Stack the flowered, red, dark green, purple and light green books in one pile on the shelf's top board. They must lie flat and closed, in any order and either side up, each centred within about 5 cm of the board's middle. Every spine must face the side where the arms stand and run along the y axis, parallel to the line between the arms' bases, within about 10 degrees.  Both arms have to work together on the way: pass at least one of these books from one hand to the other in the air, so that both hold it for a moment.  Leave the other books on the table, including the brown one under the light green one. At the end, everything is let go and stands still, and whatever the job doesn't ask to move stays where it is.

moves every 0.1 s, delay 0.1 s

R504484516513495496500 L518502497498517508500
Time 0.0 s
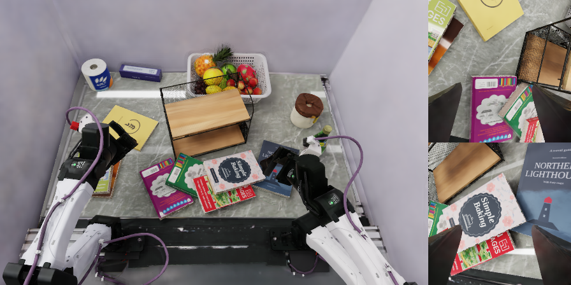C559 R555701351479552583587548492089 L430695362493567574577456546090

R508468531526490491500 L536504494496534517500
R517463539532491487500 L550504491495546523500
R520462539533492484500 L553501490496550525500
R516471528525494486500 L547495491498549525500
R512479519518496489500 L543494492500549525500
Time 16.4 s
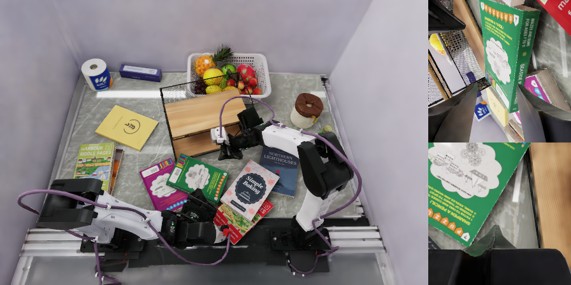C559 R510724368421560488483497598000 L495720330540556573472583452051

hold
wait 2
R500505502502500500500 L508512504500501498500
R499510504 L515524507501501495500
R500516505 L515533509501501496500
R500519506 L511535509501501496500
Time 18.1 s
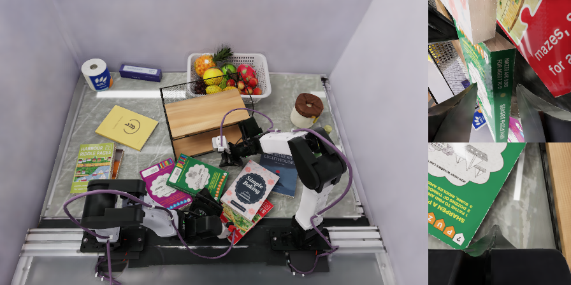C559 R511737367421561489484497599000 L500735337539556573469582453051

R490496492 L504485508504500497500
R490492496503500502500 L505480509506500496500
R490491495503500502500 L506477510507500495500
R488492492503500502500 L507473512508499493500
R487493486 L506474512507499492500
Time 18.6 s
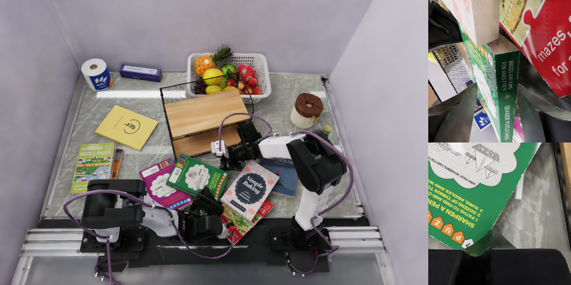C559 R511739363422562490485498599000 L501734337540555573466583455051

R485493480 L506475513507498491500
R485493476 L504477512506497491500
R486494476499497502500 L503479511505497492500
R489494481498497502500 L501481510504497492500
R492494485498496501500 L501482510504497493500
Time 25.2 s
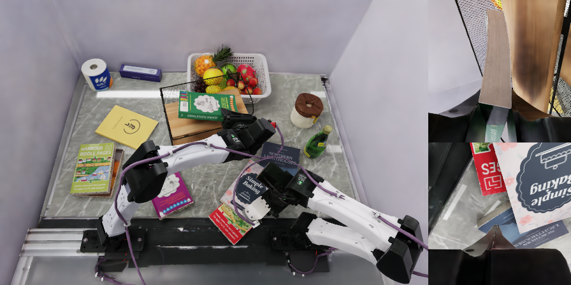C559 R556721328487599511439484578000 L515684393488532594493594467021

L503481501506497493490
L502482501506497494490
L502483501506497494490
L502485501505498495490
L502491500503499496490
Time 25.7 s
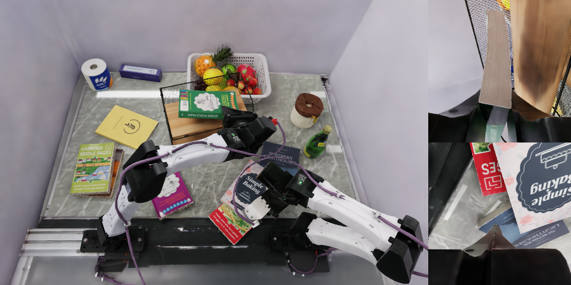C559 R556721328487599511440484578000 L515681393488529595498595470021

L502495499
L501498499
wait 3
L501508501500500499490
L501514503501500498490
L500519504
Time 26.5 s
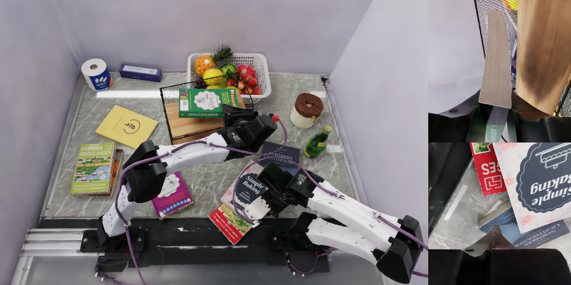C559 R556721328487599511440484578000 L516679394488527596502596473021

L500520503
L498521502
L498520503
L497522502498500504490
L497523502498500505490
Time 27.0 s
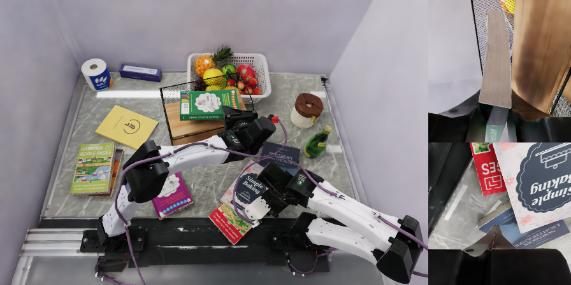C559 R556721328487599511440484578000 L516682394489525596506597475021

L497521503498500505490
L496522502497500506490
L495523502497500507490
L495520502497500506490
L495518502497500506490
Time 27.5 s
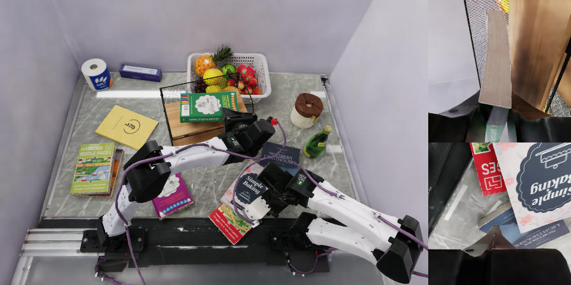C559 R556721328487599511440484578000 L516685394489526596505597475021

L496516502497500506490
L496515502497500505490
L496515502497500505490
L496515502497500505490
L496514502497500505490
L497511501498500504490
L499505500499501503490
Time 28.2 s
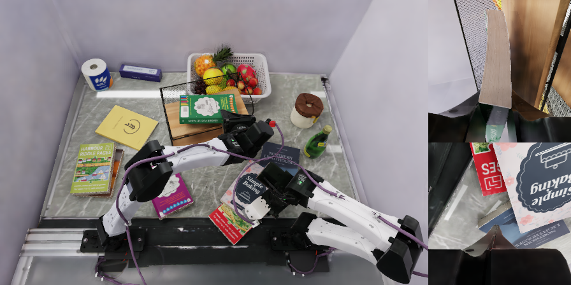C559 R556721328487599511440484578000 L515689394487527595503596473021

L500501500
L501498500
L502496500
L502496500
L502496500
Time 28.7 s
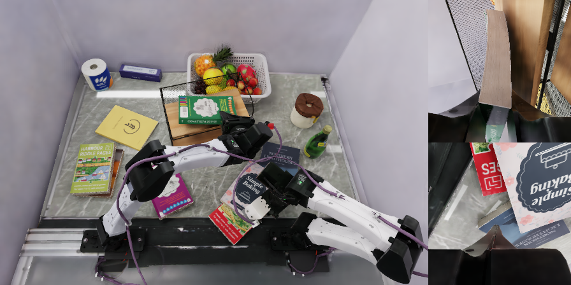C559 R556721328487599511440484578000 L514690394486527595499596472021

L502497500
L501497500
L501497499
L501498499
L500498499
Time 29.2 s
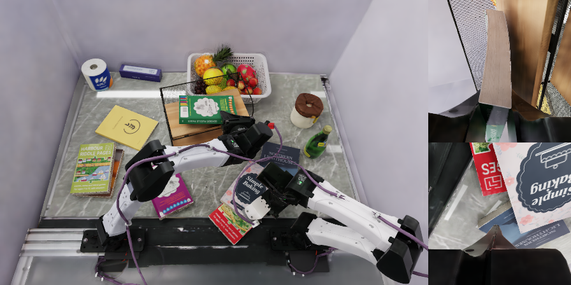C559 R556721328487599511440484578000 L515690395487527595499596473021

L500498499
L500498499
L500498499
L500497499
L500497499
L500497500
L500503497489500498537
L499508493479500496537
L498506492472499497534
L495512491469499499500
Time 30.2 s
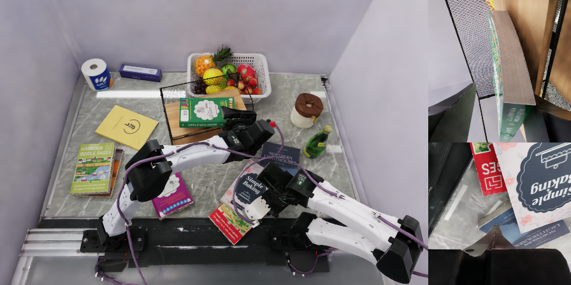C559 R556721328487599511440484578000 L516687394489534593502594466056

L491524487471498505500
L489535484473497509500
L491537477480497509500
L494531474487497506500
L498528467491497503500
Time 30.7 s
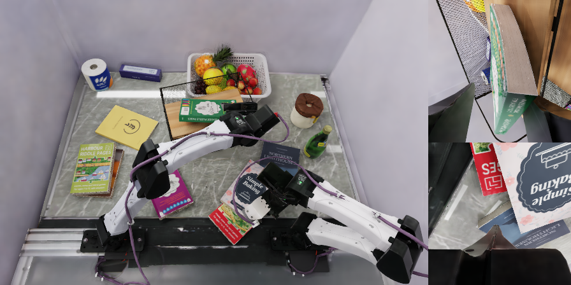C559 R556721328487599511440484578000 L515684391490554584505584446058

L502525461493498500500
L508524456490497491500
L510523455487496481500
L510525459483493468500
L508532462478491460500
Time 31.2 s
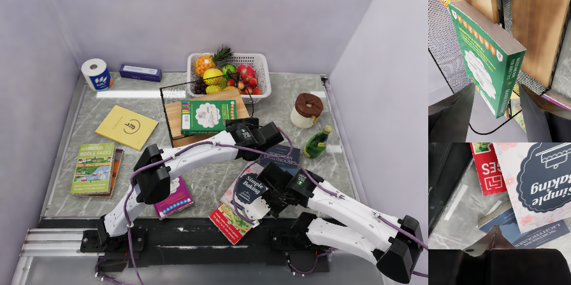C559 R556721328487599511440484578000 L517692379492562578510578439058

L510540463474490455500
L516546463470489451500
L519547462468489451500
L521545463466488450500
L525539461465489450500
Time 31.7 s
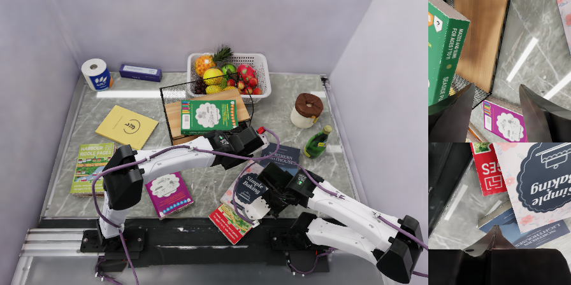C559 R556721328487599511440484578000 L516702367516578561543550425058

L528533460464490449500
L529526460463492449500
L528520461462493450500
L526512464462495451500
L524505466462497452500
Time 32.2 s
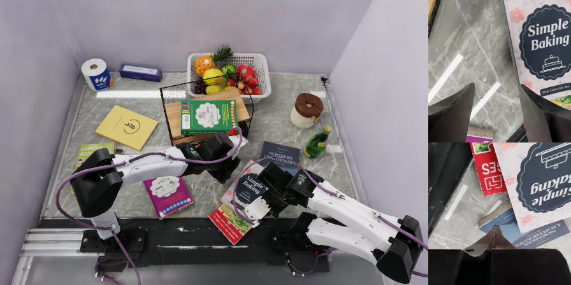C559 R556721328487599511440484578000 L516716354550579536566492425058

L520498469463500455500
L516492471465503458500
L511487476469505463500
L506484479473507467500
L502490484479506477500
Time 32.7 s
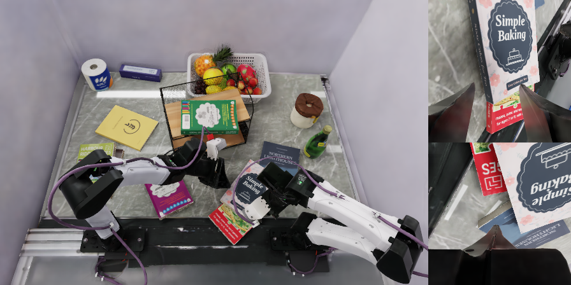C559 R556721328487599511440484578000 L516721345583555512552434445058

L498500487483505486500
L499505488487504493500
L499509489489504497500
L500511490490504499500
L500512491491504500500
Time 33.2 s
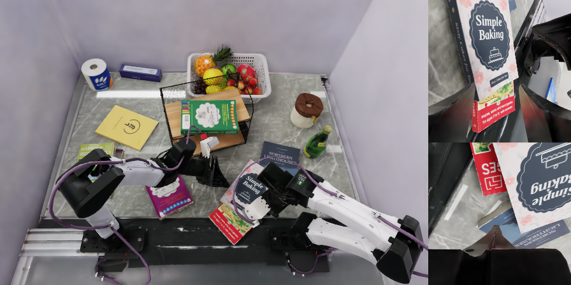C559 R556721328487599511440484578000 L516718343591542506539422451058

L499513492491503500500
L499514492491503501500
L498513493492502501500
L498507495494502501500
L499501497
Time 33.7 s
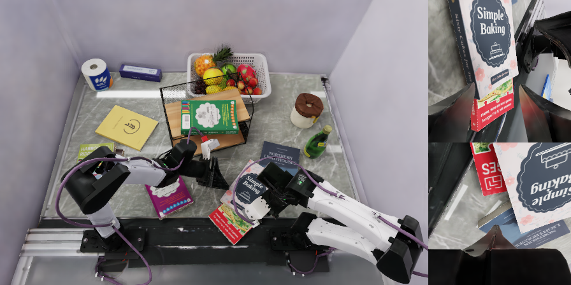C559 R556721328487599511440484578000 L516721342590543501539419456058

hold
hold
hold
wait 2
R495507500501501502500 L504512504503499499495
R490513500502503503500 L508523507506499498495
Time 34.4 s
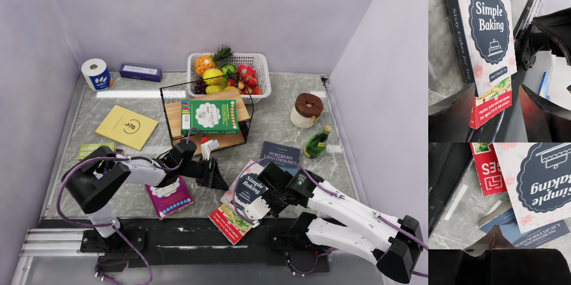C559 R556721328487599511440484578000 L515721341591542499538418457058

R486519498502503503500 L508533506505499499500
R483521498502502504500 L505536503504499500500
R484520499502502503500 L506526502503498500500
R486520500502502503500 L510517502503498500500
R489518501502502502500 L518509500504498500500
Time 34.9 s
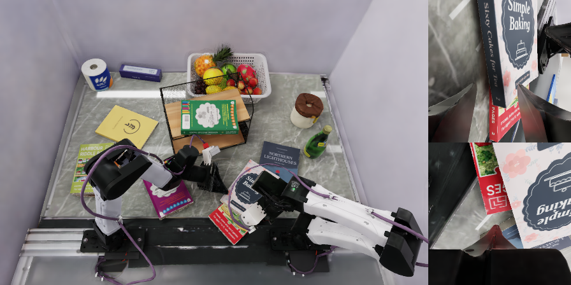C559 R553729326487599509439484578000 L516734342590544500540418459053

R491516503502501502500 L524504499503499499500
R491512505502501502500 L524504498
R489509507502501502500 L519504499502500501500
R486505510502501502500 L512504499
R484503511 L508503498500499501500
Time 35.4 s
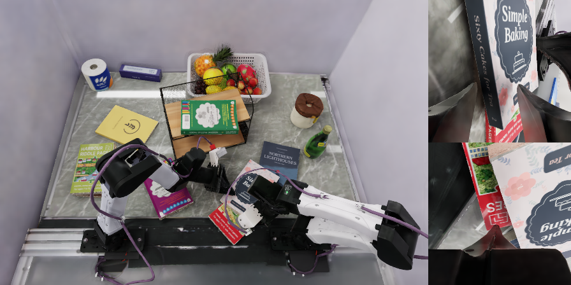C559 R551734325487599509439485578000 L523734342591542500538418457052

R484501511 L506499498497498499500
R484497512502501503500 L505495498494498497500
R482494513503501504500 L506489499490497494500
R481492514504501505500 L506484499487497491500
R479493516504501505500 L506484500486497490500
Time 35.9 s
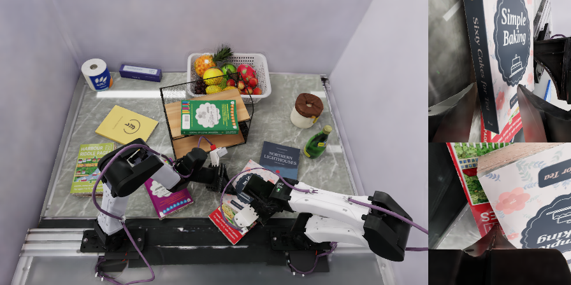C559 R550736327490599507438488578000 L524734341591541499538415463052

R477493517504501504500 L504487501485497490500
R472492521504501505500 L503490500489498491500
R468491525505501506500 L503492498492499492500
R467491526506501508500 L503493495496501494500
R466491526506501508500 L503493495499502496500
